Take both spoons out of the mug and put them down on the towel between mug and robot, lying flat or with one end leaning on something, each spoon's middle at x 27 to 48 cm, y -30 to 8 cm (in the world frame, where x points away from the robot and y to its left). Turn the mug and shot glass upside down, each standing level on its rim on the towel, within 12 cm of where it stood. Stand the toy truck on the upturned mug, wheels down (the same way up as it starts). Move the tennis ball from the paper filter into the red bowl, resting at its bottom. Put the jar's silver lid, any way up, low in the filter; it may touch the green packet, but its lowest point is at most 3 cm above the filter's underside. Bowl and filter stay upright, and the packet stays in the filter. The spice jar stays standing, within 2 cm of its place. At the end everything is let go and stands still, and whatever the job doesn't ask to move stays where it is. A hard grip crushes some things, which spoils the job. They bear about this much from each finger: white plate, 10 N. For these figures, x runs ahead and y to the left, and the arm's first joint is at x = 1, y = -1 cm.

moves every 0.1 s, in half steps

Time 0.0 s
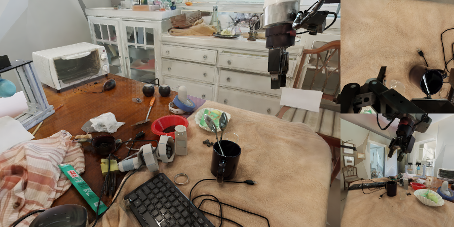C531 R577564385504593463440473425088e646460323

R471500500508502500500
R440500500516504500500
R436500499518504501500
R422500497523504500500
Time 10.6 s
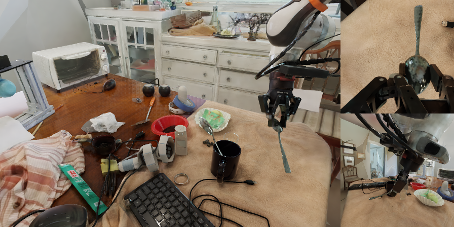C531 R587599391492588453401486491040e634465337

R541552545478512490490
R548558545474512489490
R556564545471514486490
R562568547469514485490
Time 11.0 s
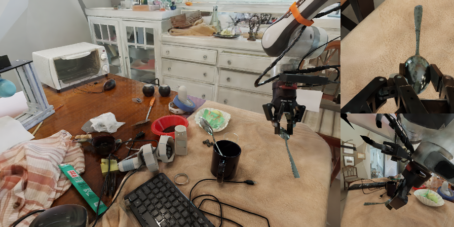C531 R595607390494581441400491498040e628471346

R557564547471514486490
R549560547474512489490
R541552547480510490490
R531544544484508491490
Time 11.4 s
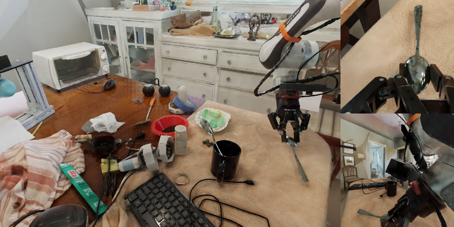C531 R603615391495573432400497504040e623478355

R525536544488506492490
R517524542491504493490
R509522542
R504520538
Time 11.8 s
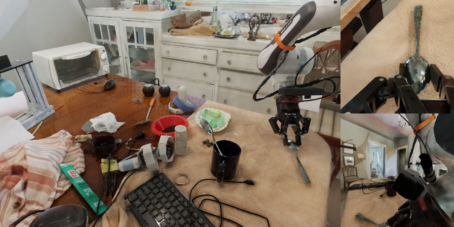C531 R606619392496568427400501507040e620484361

R502520538
R502522536
R502522536
R502524536
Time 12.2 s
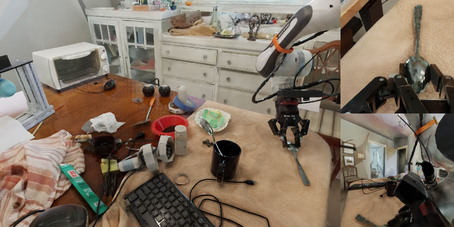C531 R606621392496568426400501507040e619486362

R502520536
R502518536
R502516536
R502514536
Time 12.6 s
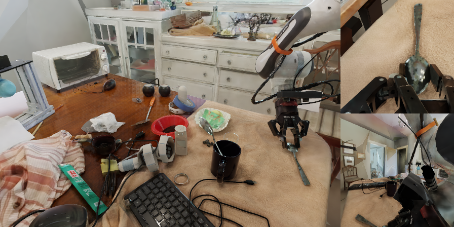C531 R606622392496567426400501507040e619487363

R502512536
R503512534
R501510525
R500506515
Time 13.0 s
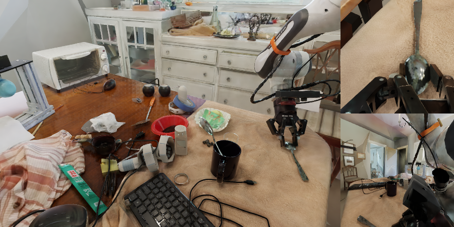C531 R606623396495568427400501507040e618488364

R498502506
R499502504
hold
hold
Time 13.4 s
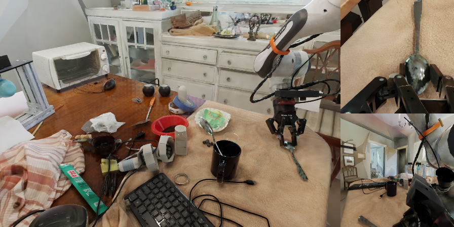C531 R606623397496568427400501507040e618489365

hold
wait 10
R501502498500502500517
R501502498500502500517
R501502498500502500517
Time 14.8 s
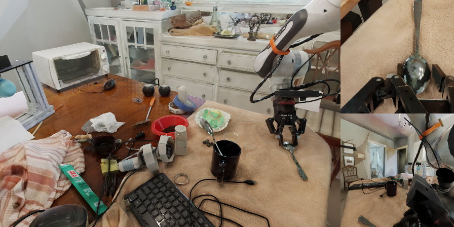C531 R606624397495569427400501507045e618489365

R501502496500502500511
R499498496
R499498496
R499498496
R499498496
R499498496
R499498496
R499498496
R499498496
R499468502
R500436508
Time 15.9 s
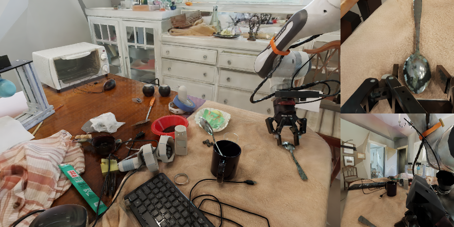C531 R606624397495569428400501508057e619488364

R479402507508492502500
R459370505513484506500
R438370491519474507500
R427384473523470508500
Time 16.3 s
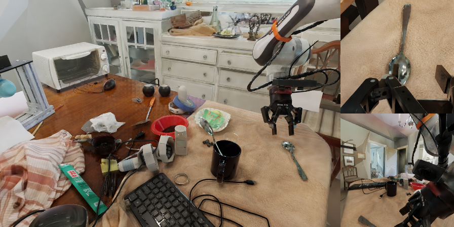C531 R601615400495573432400497504057e620483360

R438412462519472505500
R441432460523470507500
R442442463525470507500
R451448467523472507500
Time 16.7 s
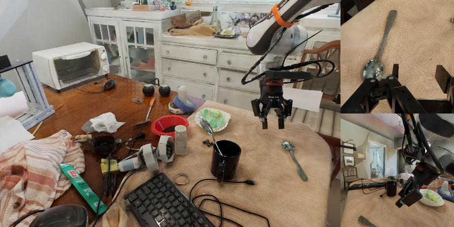C531 R587605396500581441401492488057e622475349

R445444468523470507500
R440440469525470507500
R447444473523472507500
R444442472525472507510
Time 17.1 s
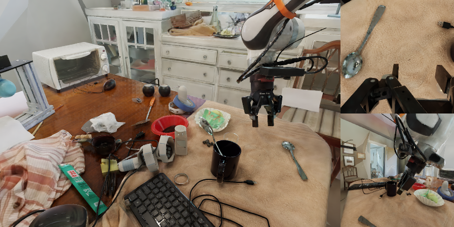C531 R576600393503587451404489475058e623470342

R442442471527470508510
R449446475525472507507
R446444472525470507500
R441442473527470508500
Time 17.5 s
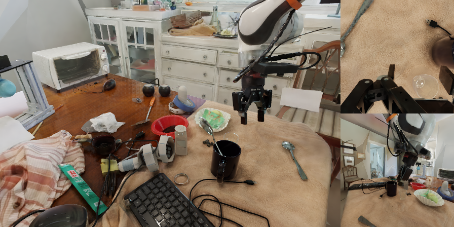C531 R566595391504592461408488463066e625468337

R450448478525472507500
R444446476525472507500
R443444475527470508500
R450448480525472507500
